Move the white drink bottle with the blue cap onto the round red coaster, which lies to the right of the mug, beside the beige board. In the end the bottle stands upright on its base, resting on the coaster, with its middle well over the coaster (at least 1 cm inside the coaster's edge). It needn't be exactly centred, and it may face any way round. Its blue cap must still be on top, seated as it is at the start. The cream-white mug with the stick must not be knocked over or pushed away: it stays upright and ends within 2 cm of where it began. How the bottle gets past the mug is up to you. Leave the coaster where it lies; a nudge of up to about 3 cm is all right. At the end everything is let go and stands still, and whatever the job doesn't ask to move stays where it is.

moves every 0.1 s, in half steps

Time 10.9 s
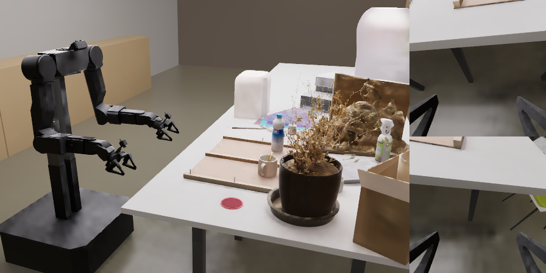C520 R415695661576552461464485408099e302674696 L460698787582553477466512407099e351674833

R497488514501496497500 L504488518499498498500 B500500498
R489478528502490495500 L510474539499494496500
R487462539502484489500 L515460556497490491500
R482462543501482487500 L517454575497486486500
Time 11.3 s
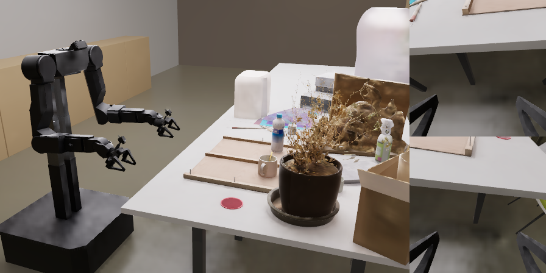C520 R415691667581549468470489405100e300674697 L461693792584549479470511405099e351673835

R484466536500484489500 L513460570497488491500
R485466527500484489500 L511460564496486489500
R487464528500482489500 L514454567494484485500
R485468527500482489500 L513456568494484485500
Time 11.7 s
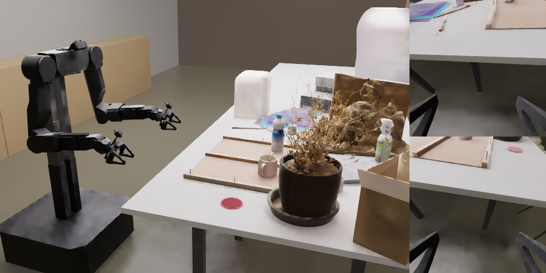C520 R413685674588543479480493402100e294673696 L464685803590542486480510402099e349673838

R485470529502480489500 L514456572495482487500
R485472527500480489500 L515452574494482485500
R484472525500482489500 L515450569494482483500
R483472530500482489500 L514454572494482485500
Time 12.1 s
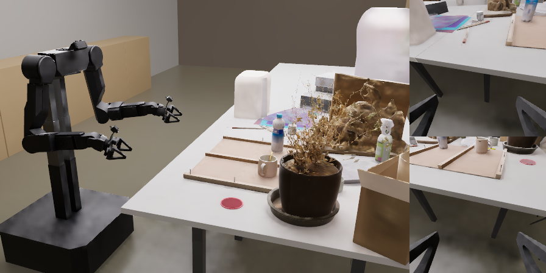C520 R411679680593535492492497400100e290672694 L466677815595532495493507400099e348673839

R484470532500482489500 L513456570494482485500
R484472532502482489500 L513452570494484485500
R484470532502482489500 L514452567495486487500
R484474532501482491500 L515454563498488488500
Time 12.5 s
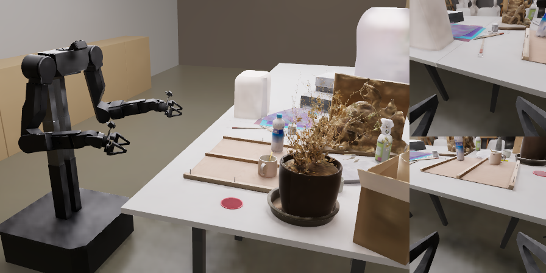C520 R410674686596528504504500400100e287671692 L468670827597525504503503400099e347672840

R485474529499484492500 L515458552498490490500
R487478522500488494500 L514460542497492491500
R489488515499492496500 L510470526497494493500
R488482524499490496500 L512464538499492492500
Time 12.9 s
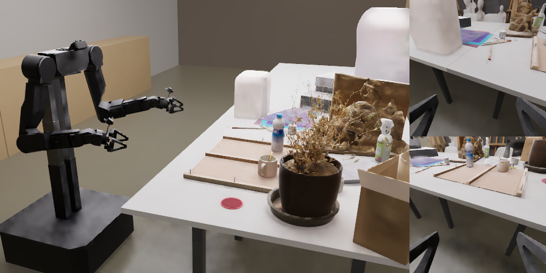C520 R409670691597523511511500401100e286670691 L469666833597521508508501400099e348672842

R484472538500488494500 L516456549497492493500
R485474529500490494500 L514460544499494492500
R490488512 L509472524502496493500
R494500500 L502490506
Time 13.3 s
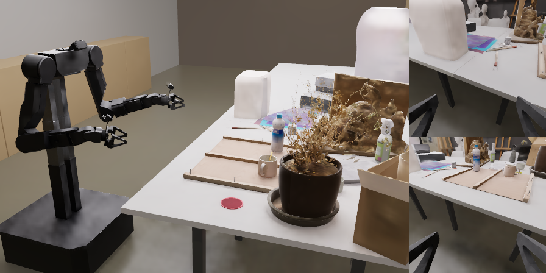C520 R407667695597520515515500401100e285670691 L471661838598518511511501401099e350671844

R494500500 L503492503
R494500500 L503492503
R494500500 L503492503
R494500502 L503492503
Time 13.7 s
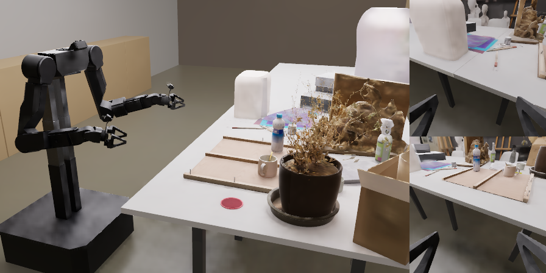C520 R407667694597520515516500401100e284670690 L471661838598518511511501401099e350671844

R497500503 L503494501
L501496502
hold
hold
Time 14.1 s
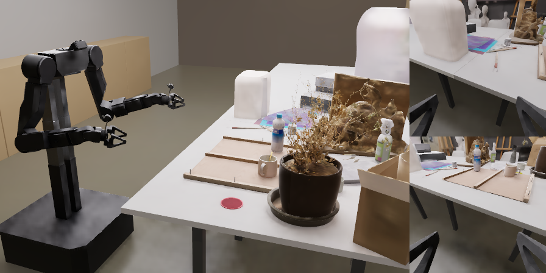C520 R407666695597520516516500401100e284670690 L471660839598518511511500401099e350671843

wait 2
B505499498
B510498496
B515496495
B518495493
B520494493
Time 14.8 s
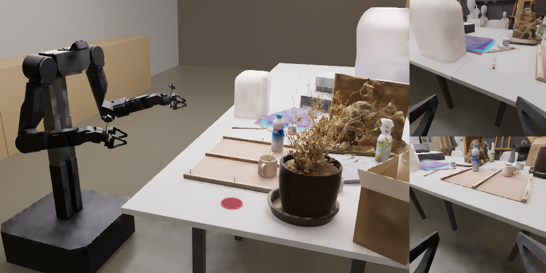C520 R408667692597521515515500401100e286670689 L474660836598518511511500401099e353671842

B520494493
B520494493
B520494493
B520494493
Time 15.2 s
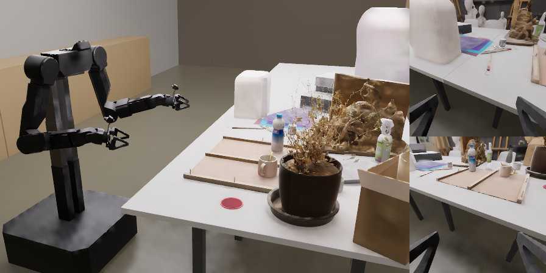C520 R411667688597521514514500401100e288670686 L479660830598517509509500400099e358671838

B520493493
B519493493
B519493494
B519494494
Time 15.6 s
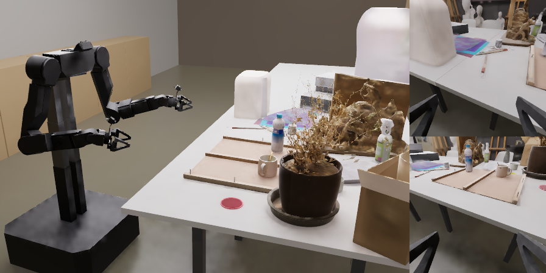C520 R414667683597521512513500401100e291670683 L484660825598517508508500400099e363671834

B520494493
B520494493
B520494493
B520494493
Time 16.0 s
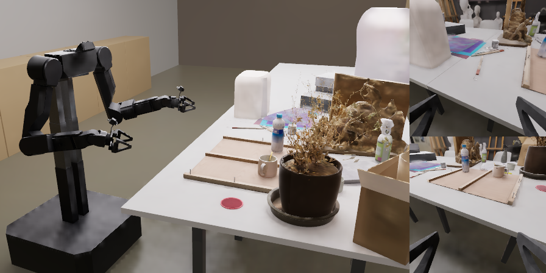C520 R416667679597521511511500401100e294670680 L488660819598517506507500400099e368671830

B520494493
B520494493
B520493493
B520493493
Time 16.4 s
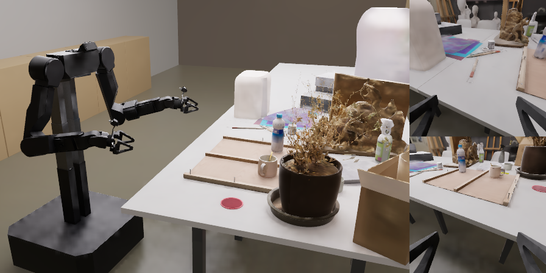C520 R419667674597521510510500400100e296670677 L493660814598517505505500400099e372671826

B520493493
B520494494
B520494494
B519494493
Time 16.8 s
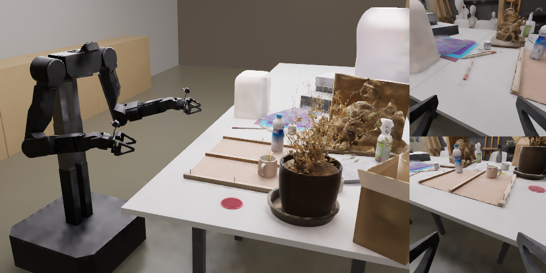C520 R422667670598521508509500400100e299670674 L497660808598517504504500400099e377671822

B519494493
B519494493
B520494493
B520494494
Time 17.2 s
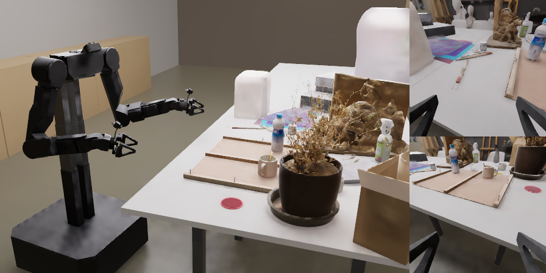C520 R424667665598521507507500400100e301670672 L502660803598517502502500400099e381671819

B520493494
B520493493
B520493493
B520494493
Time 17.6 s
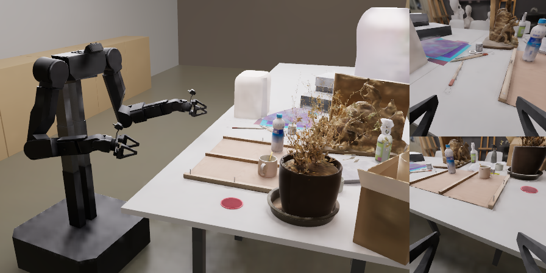C520 R426667661598521506506500400100e304670669 L506660797598517501501500400099e386671814

B520494493
B520494493
B520494493
B520494493
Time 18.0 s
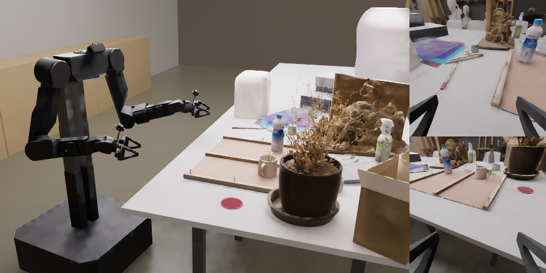C520 R429667656598521504504500400100e306670666 L510660791598517500500500400099e390671810

B520494493
B520494493
B520494493
B520493494
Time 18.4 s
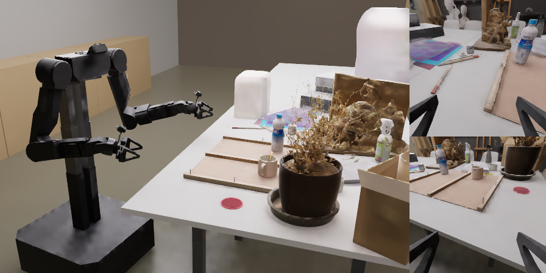C520 R431667651598521503503500400100e309670663 L514660785598517498498500400099e395671806

B520493494
B520493493
B520494493
B520494493
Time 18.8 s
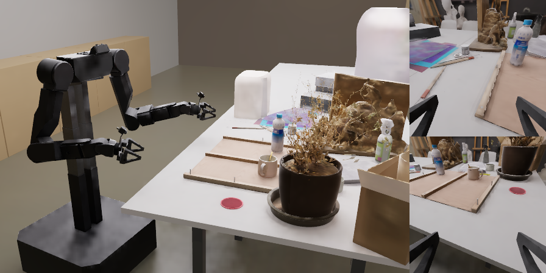C520 R433667647598520502502500400100e311670659 L518660779598517497497500400099e399671802

B519494493
B519494494
B519494494
B520494493
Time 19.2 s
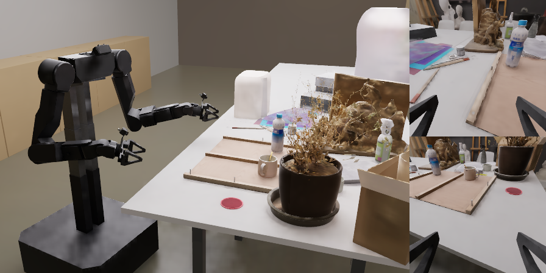C520 R435667642598520500500500400100e314670657 L522660774598517496496500400099e403671798

B520494493
B520494493
B520494493
B520494493
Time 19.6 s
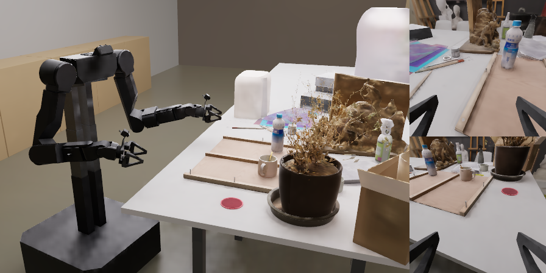C520 R438667637598520499499500400100e316670653 L526660768598517494494500400099e407671793

B520494493
B520494494
B520493493
B520493493
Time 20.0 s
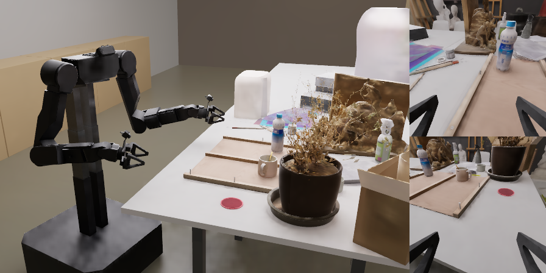C520 R440667632598520498498500400100e318670650 L530660762598517493493500400099e412671789

B520493493
B520494493
B520494494
B520494493
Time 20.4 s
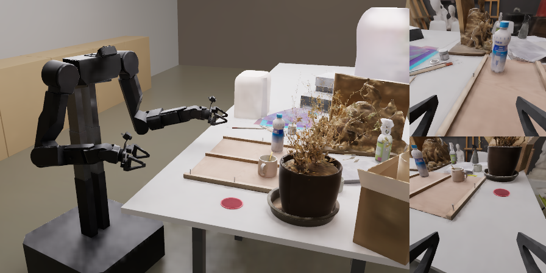C520 R442667627598520496496500400100e320670647 L534660756598517492492500400099e416671784

B520494493
B520494493
B520494493
B520494493
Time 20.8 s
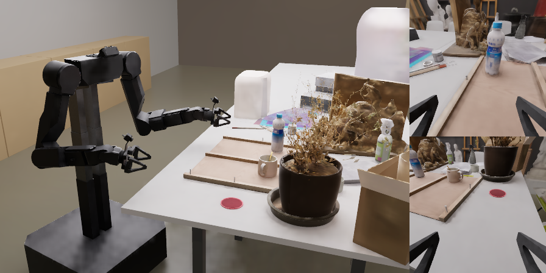C520 R443667623598520495495500400100e322670644 L537660749598517490490500400099e420671780

B520494493
B520494493
B520494494
B520494494
